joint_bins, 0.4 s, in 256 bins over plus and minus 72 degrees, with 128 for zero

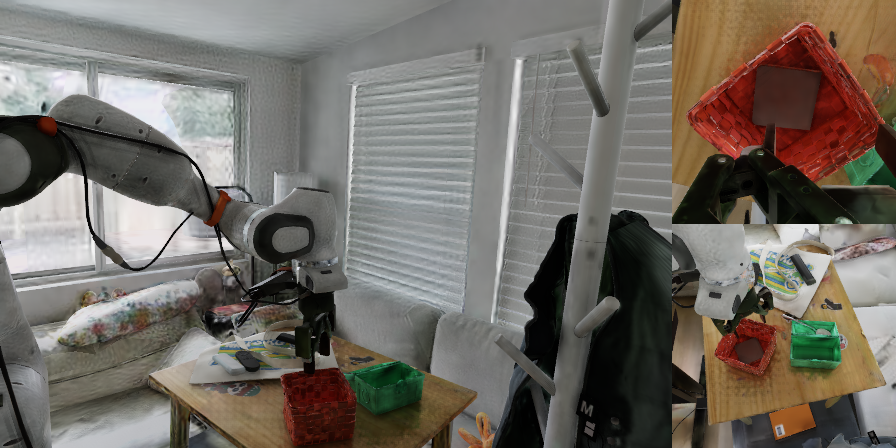R joints -5 -11 -1 -131 -1 123 55, 496 -57 122, 6 -1 -100, 87 49 5, 74. Camera -9 -703 519, 63 76 -14, 77 -63 4

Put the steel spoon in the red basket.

135 136 134 130 119 146 106 93
